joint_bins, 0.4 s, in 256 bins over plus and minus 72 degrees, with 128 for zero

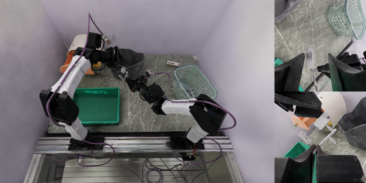R joints 51 95 42 63 10 28, 319 61 243, 75 64 16, 62 -61 -49, 5. L joints -13 99 97 -42 38 -21, 389 94 286, 41 -74 -54, -34 -67 66, 49. Camera -125 37 852, 51 -4 -86, -1 -100 4

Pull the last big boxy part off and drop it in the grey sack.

128 128 128 127 128 128 1 128 128 127 128 128 128 138
